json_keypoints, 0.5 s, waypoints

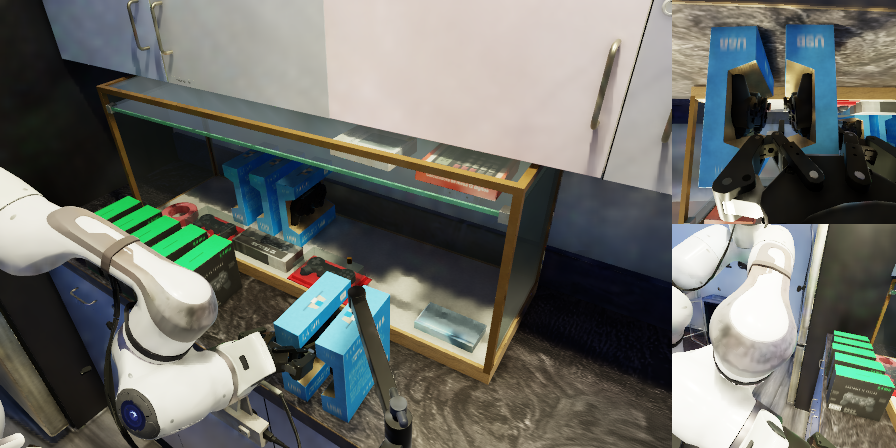R 360 -408 123, 77 -46 -45, 51 86 0, 62. Camera -252 -552 793, 83 8 -56, 6 -100 -6
{"arm": {"points": [267.6, -352.8, 176.7, 338.8, -442.8, 122.9, 380.7, -372.8, 123.3]}}

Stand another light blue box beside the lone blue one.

{"arm": {"points": [263.9, -350.7, 198.3, 332.2, -443.1, 142.8, 377.4, -368.6, 142.8]}}
